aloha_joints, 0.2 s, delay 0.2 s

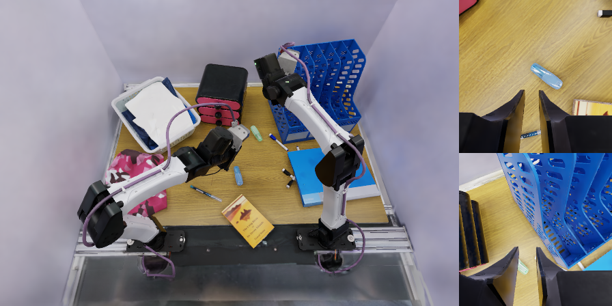R joints 30 115 119 -51 43 35, 480 -143 273, 77 -33 -54, -39 -92 0, 20. L joints -50 77 58 -21 -6 -3, 258 34 174, 57 -50 -65, -68 -73 -4, 17. Camera -170 42 962, 49 0 -87, -1 -100 0
[-0.867, 1.348, 1.006, -0.373, -0.105, -0.044, 0.20, 0.518, 2.001, 2.079, -0.885, 0.742, 0.617, 0.24]

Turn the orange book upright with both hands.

[-1.017, 1.238, 0.923, -0.494, -0.077, -0.026, 0.18, 0.518, 2.001, 2.079, -0.885, 0.742, 0.617, 0.24]
